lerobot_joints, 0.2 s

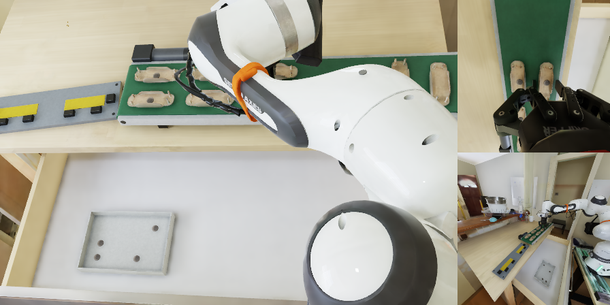R joints -94 62 88 -112 -64 103 -60, 540 -232 61, 0 1 -100, -96 27 0, 48. Camera -48 -193 848, 52 6 -85, -17 -97 -17
{"j1.pos": -93.8, "j2.pos": 61.8, "j3.pos": 88.1, "j4.pos": -112.1, "j5.pos": -64.2, "j6.pos": 102.7, "j7.pos": -59.7, "grip.pos": 55}

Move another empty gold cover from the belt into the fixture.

{"j1.pos": -94.5, "j2.pos": 60.5, "j3.pos": 90.8, "j4.pos": -110.1, "j5.pos": -61.9, "j6.pos": 99.6, "j7.pos": -58.6, "grip.pos": 54}
